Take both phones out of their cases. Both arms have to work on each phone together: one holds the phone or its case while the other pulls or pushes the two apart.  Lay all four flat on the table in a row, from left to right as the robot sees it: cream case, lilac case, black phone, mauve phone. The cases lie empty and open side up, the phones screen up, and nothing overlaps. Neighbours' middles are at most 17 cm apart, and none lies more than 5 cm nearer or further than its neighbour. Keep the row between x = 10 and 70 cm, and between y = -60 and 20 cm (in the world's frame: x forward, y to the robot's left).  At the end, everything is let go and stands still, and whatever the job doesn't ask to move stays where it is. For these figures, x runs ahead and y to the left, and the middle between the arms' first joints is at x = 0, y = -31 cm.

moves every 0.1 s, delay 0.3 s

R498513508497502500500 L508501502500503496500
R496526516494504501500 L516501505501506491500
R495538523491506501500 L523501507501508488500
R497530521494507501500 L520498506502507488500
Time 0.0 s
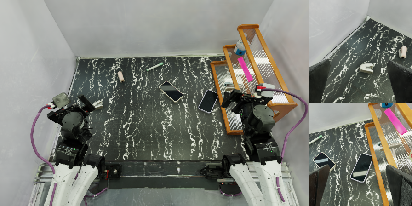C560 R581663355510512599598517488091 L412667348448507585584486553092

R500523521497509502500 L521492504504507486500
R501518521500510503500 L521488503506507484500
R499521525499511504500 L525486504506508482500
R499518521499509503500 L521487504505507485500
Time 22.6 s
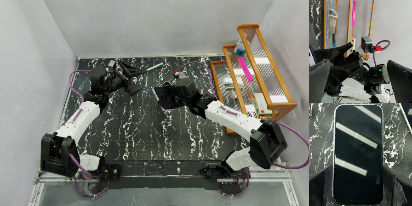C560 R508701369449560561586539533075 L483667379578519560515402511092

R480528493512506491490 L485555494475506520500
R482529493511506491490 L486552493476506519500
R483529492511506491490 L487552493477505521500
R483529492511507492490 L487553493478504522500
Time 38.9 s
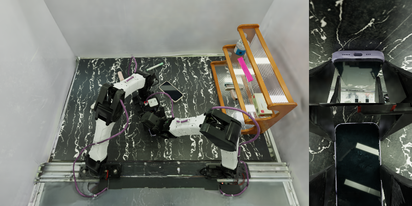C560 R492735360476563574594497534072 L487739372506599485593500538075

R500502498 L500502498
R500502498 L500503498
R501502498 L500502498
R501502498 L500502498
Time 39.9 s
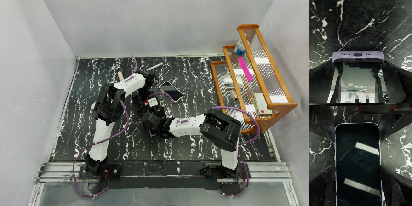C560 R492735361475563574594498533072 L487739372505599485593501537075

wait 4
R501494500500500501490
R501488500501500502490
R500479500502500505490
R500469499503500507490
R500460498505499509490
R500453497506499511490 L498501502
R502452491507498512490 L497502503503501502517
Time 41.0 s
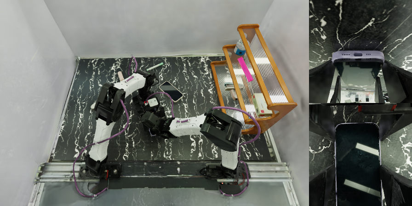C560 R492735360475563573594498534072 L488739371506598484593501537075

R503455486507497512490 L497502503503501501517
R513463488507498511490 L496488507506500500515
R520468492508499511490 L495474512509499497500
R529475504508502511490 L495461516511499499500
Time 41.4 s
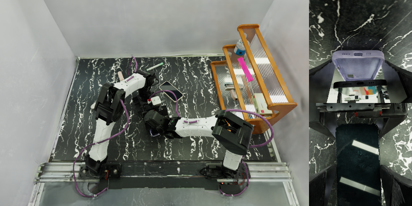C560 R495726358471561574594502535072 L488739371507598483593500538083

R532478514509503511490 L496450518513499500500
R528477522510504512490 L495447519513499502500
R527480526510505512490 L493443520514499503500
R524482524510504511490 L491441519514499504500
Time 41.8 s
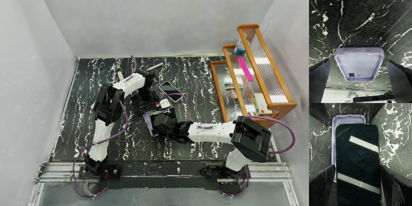C560 R504723353468559574593504537072 L487736372506599487593500537091

R516482521509502511490 L491448514511499504500
R507491517507501507490 L490446511512498500500
R497500514505499504490 L488445508512497497500
R491507512503499501490 L486443504514496491500
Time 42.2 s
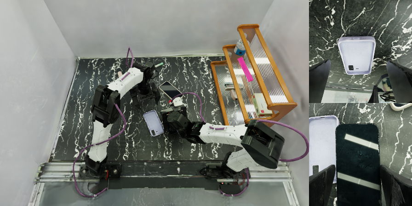C560 R518725357472557577595505531072 L486725378503600498593498537091

R491515511501499499490 L484440505515495486500
R493514510501500498490 L484443504516495481500
R491507511502500500490 L488449503515495477500
R489499513504500503490 L493455503515497474500
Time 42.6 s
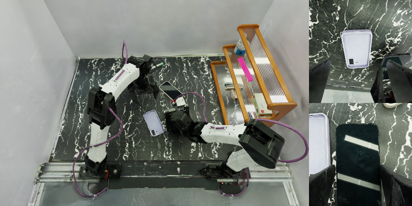C560 R520730358474559576595503530072 L484713379504600507592494538091

R487495514505500504490 L497456504515498472500
R486494515505500504490 L499454506517498471500
R488497513504500503490 L499451507518499471500
R490500512502500501490 L500449506518499471500
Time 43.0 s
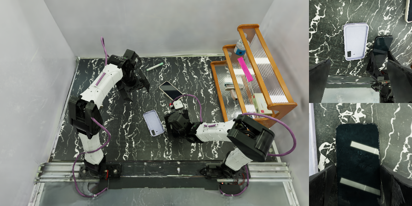C560 R522737357478565573595498531072 L476700378519596518586475544091

R493503509 L500448506519499471500
R495503507 L500448505518499471500
R498503506 L499448504518499471500
R499503504500500499521 L503457506515500477500
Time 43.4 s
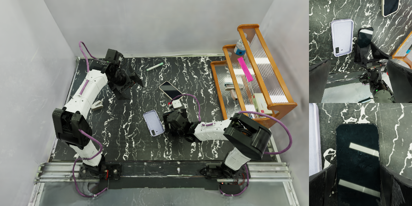C560 R519737359477563574595499531072 L472689377538587531575451544091

R499503504500500499521 L506468506512501483500
R500502504500500499518 L509478506509503489500
R498498505 L508484505506503492500
R497497505 L506486504506502494500
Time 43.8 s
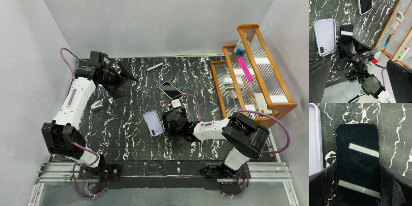C560 R519738360477563574595499531081 L469680377553574542562432541091

R497497505 L505487504505501494500
R497497504 L504488504505501495500
R498485503504500504500 L502491503504501497500
R498476502506500506500 L500493501503500498500
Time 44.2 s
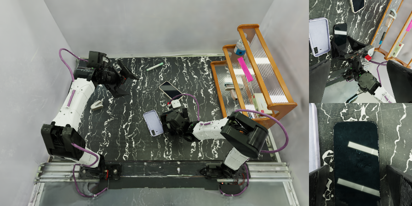C560 R519739360478564573595498531091 L471678378557570543559429538091

R498469502507500508500 L500496500
R499471502506501508500
R501475500506501507500
R503483498504501505500 L499503500
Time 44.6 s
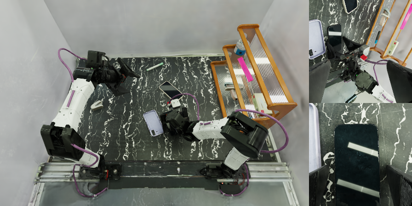C560 R519737361476563574595499531091 L472675379560566545556425535091

R504485498504501505500 L499503500
R505485497504501505500 L499503500
R505486497503501505500 L499503500
R505486497503501505500 L499503500
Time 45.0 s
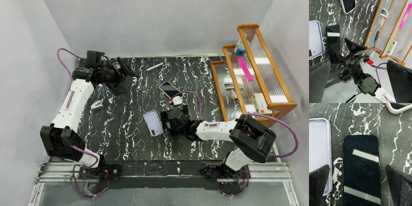C560 R517730362472557577595503531091 L472674379560565546556424534091

R504487498503501504500 L499503500
R505488497503501504500 L499502500
R505492497502501503500
R505495497
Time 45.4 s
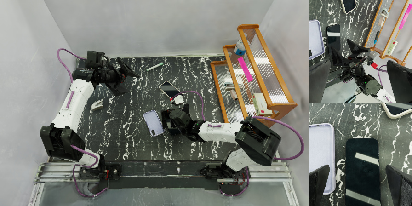C560 R517726362470554579595506531091 L472675378560565546556424534091

R505498497
R506499496
R506499496
R506499496
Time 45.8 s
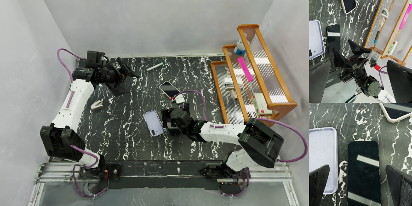C560 R517724362469552580595508531091 L472675378560565546556424534091

R504498497
R502498499
hold
hold
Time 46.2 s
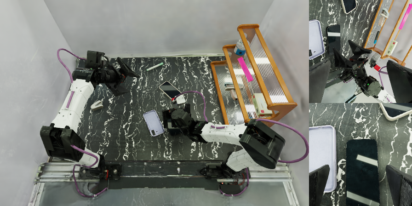C560 R518724361469552580595508531091 L472675378560565546556424534091

hold
R499498501
R499498501
R499498501
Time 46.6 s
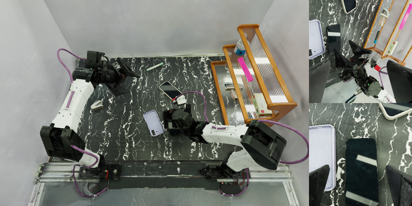C560 R518724361469552580595508531091 L472675378560565546556424535091

R498499501
R498499501
R498499501
hold
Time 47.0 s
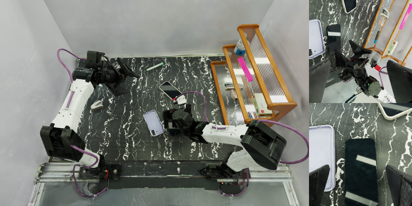C560 R519724361470552580595507531091 L472675378560566546556425535091

hold
hold
hold
R501499515500496498500 L505499499502500496500
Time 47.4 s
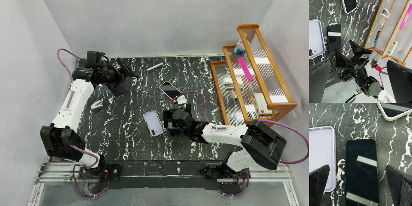C560 R518723361470551580595508531091 L472675378560566546556425535091

R502499529501492497500 L509498498504499492500
R502498543501488496500 L513496497507498487500
R495496534501487497500 L513489496508498488500
R487491534502483497500 L516478497512499485500
R485490535503480497500 L519472498514499483500
R488491543502479496500 L521477496514499481500
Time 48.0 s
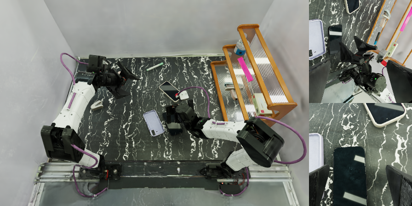C560 R523725369472553580595506530091 L472680378561565546553424538091

R492493535502483497500 L519479496511501484500
R490494533502482497500 L521476497512501484500
R489495533502480497500 L521474497513501483500
R489496539502480496500 L522477494513501482500
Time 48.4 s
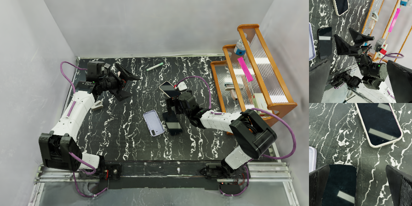C560 R523724381466554577592503539091 L474679377564555553542416535091

R493498533501483496500 L519477493512501485500
R493501525501484496500 L518474495512501486500
R492504517500484496500 L516474496512502487500
R493506516499486497500 L515477495511502488500
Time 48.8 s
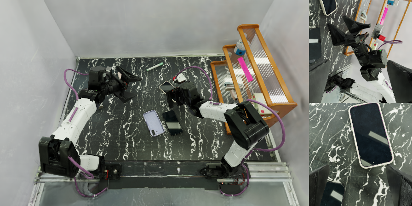C560 R523723393459553574587500548091 L477679377569544558531410532091

R496507516499488497500 L513479494510502489500
R496505513499489497500 L513480494509502490500
R494504510499489498500 L511479493509502491500
R494503508499490498500 L511480493509502492500
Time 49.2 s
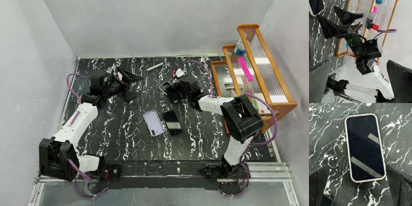C560 R523724400454553571583497556091 L480677377571535561523406527091

R495503508499491498500 L510481493508502493500
R496503508499491498500 L509483493508502494500
R496503509498491498500 L509484493508501494500
R496503506498492499500 L507485493507501495500
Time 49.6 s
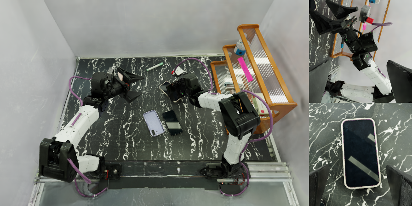C560 R523725404452554569580495560091 L481676377573529562517405524091

R496502503498493499500 L507485493506501496500
R496503499498494500500 L506484494506501496500
R496502498498494500500 L505485495506501497500
R496502499499495500500 L505486494506501497500
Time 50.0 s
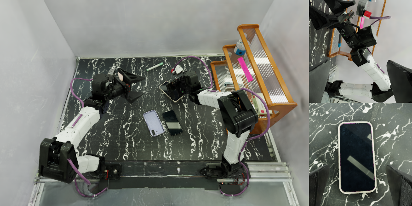C560 R523725406450554568579495562091 L483676376574526562515404522091

R496502499499495500500 L505487494506501497500
R496501500499496499500 L504488495505501498500
R497501500499497499500 L502492497503501498500
L501497500
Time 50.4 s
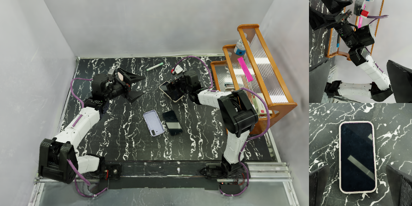C560 R523725406449555567577495563091 L483674376574524563513403521091

hold
L500502501
L500503500
L500504500
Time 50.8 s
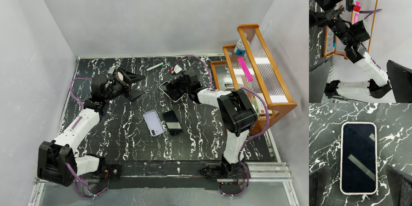C560 R522725406447555565575495566091 L484671375575519563511402516091

L500504500
L500503501
L500503501
L500503501
L500503501
L500503501
L500503501
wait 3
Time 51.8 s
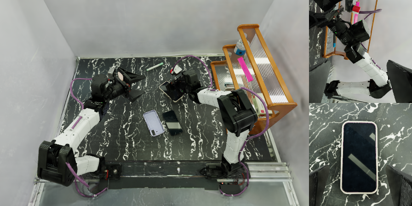C560 R522726406447556564575495566091 L484671375575519563511402517091

hold
R502509502498500500500
R504517504496500499500
R504517504496500499500
R502518503496500499500
R500514500497499499500
R498512500497499499500
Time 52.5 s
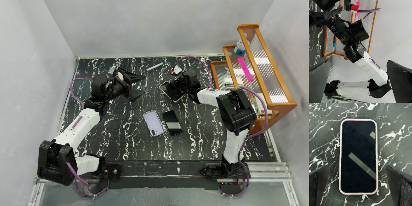C560 R522729406448557563575496566091 L484672375575520563511402517091

R498512500497499499500
R498509500
R498508499
R498508499498499500500
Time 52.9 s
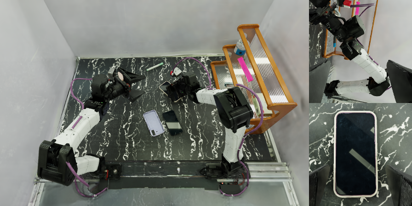C560 R523734407450561562576497565091 L484672375575520563511402517091

R498509499
R498509499498499500500
R498505500
R497501501
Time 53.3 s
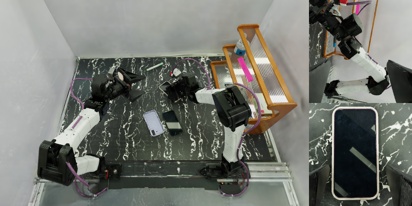C560 R523736407450562560576497565091 L484672375575520563511402517091

R497499501
R497499501
R498500500
R497500500
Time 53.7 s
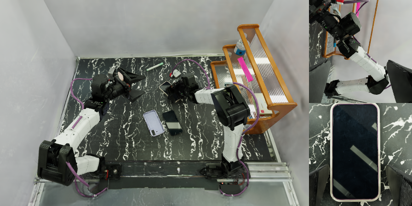C560 R523738407451563560576498565091 L484672375575520563511402517091

R498500500
R498499500
R498499500
R498499500
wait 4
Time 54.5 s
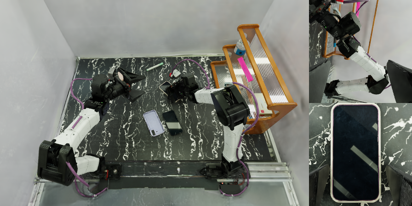C560 R523739407450563559575498566091 L484672375575520563511402517091

R500500500500500500460
R500500500500500500460
R500500500500500499460
R501500501500500499460
